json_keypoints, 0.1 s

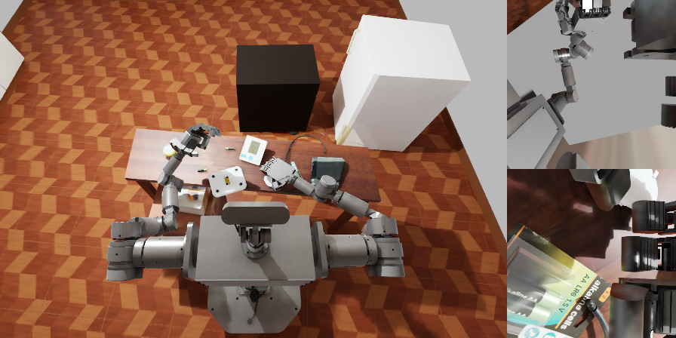R 442 -97 18, 12 6 -99, -92 -38 -13, 7, tips -60 -80 125, -61 -98 122, -32 -98 103, -6 -90 64. L 474 214 272, -72 -64 28, 68 -73 9, 89, tips -60 65 140, -78 164 130, -57 192 129, -11 105 33. Camera -151 7 1247, 46 -1 -89, -1 -100 0
{"right": {"points": [428.0, -104.1, 137.2, 454.6, -91.6, 20.0, 430.2, -101.8, 16.5], "thumb": [-60.0, -79.7, 124.5], "index": [-61.4, -98.1, 122.2], "middle": [-32.2, -98.1, 103.0], "ring": [-5.5, -90.0, 64.3]}, "left": {"points": [560.1, 290.4, 237.8, 511.1, 174.5, 277.1, 436.8, 253.9, 267.0], "thumb": [-59.8, 65.2, 140.3], "index": [-78.4, 164.1, 130.3], "middle": [-57.5, 191.8, 128.7], "ring": [-11.1, 105.0, 32.5]}}

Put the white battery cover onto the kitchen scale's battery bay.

{"right": {"points": [430.7, -103.5, 136.1, 454.9, -89.4, 18.8, 433.8, -100.4, 15.6], "thumb": [-60.1, -79.3, 124.9], "index": [-61.4, -98.2, 122.3], "middle": [-32.1, -97.7, 102.4], "ring": [-5.6, -89.9, 63.8]}, "left": {"points": [560.2, 290.4, 237.7, 511.5, 174.2, 277.2, 436.7, 254.1, 266.9], "index": [-78.2, 163.7, 130.3], "ring": [-11.2, 105.0, 32.3]}}
